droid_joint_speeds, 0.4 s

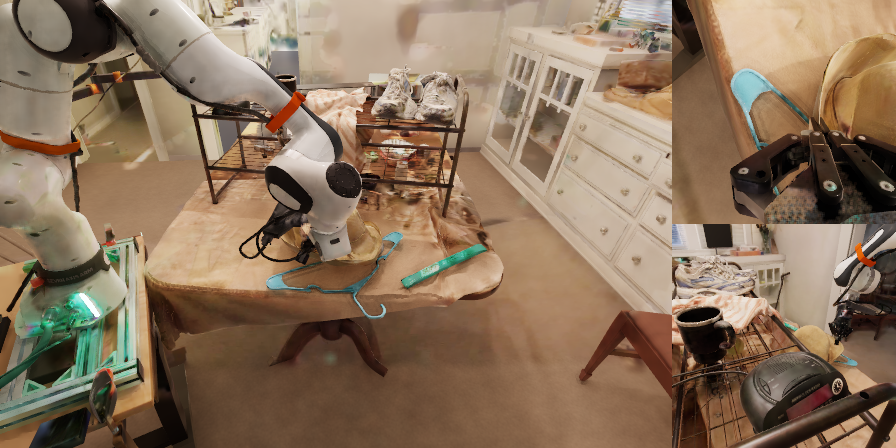R joints -12 23 -15 -118 37 117 -8, 498 -130 99, -5 53 -84, 70 62 35, 3. Camera 270 -804 675, 35 74 -57, 91 -42 0

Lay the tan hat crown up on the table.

[-0.05, -0.17, -0.05, -0.19, 0.02, -0.03, -0.14, 1.00]
